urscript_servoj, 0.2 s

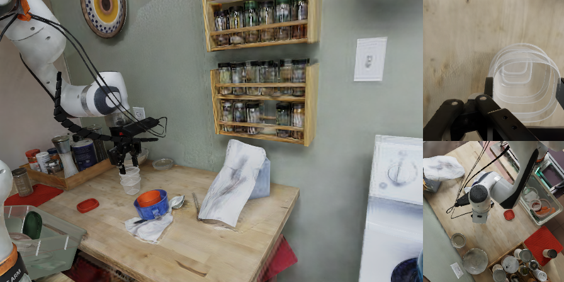R joints 13 6 3 -136 -1 143 -79, 484 140 100, -1 -1 -100, -100 -9 1, 62. Camera -92 -620 496, 78 53 -33, 53 -84 -9
servoj([0.2339, 0.1086, 0.0527, -2.3684, -0.0129, 2.4874, -1.3806])
rq_move(74)

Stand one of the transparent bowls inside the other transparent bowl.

servoj([0.2340, 0.1229, 0.0528, -2.3857, -0.0147, 2.5229, -1.3813])
rq_move(189)
